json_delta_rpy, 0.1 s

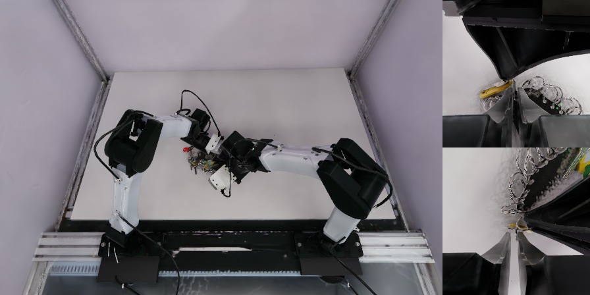R 271 -36 44, 21 32 -92, 67 64 38, 3. L 285 -9 42, -41 -86 -30, -87 47 -15, 2. Camera -115 -1 853, 49 3 -87, 0 -100 -3

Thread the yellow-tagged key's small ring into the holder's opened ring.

{"right": {"grip": 0.00}, "left": {"position": {"x": -1.2, "y": 0.3, "z": 0.1}, "rotation": {"roll": 0.0, "pitch": 0.4, "yaw": 0.0}, "grip": 0.00}}
